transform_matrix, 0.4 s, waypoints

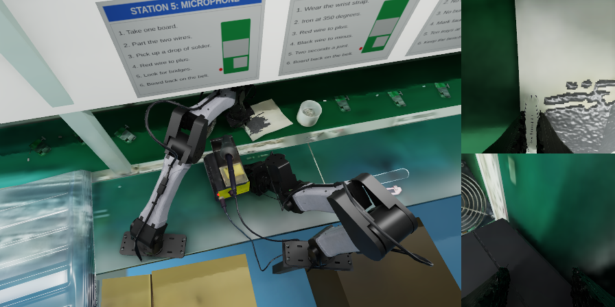R 252 -23 29, 48 64 -60, -62 -23 -75, 45. L 482 -12 -7, 13 -24 -96, 49 -83 28, 9. Camera -102 6 824, 47 3 -88, 6 -100 0
right matrix: 0.619 -0.619 0.484 0.252 -0.732 -0.230 0.641 -0.023 -0.285 -0.751 -0.595 0.029; gripper: 0.045
left matrix: 0.865 0.486 0.127 0.482 0.502 -0.829 -0.244 -0.012 -0.013 0.275 -0.961 -0.007; gripper: 0.009

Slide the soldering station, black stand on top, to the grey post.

right matrix: 0.673 -0.589 0.448 0.247 -0.663 -0.210 0.718 0.000 -0.328 -0.780 -0.532 0.049
left matrix: 0.866 0.486 0.121 0.482 0.500 -0.831 -0.244 -0.010 -0.018 0.271 -0.962 -0.011; gripper: 0.000
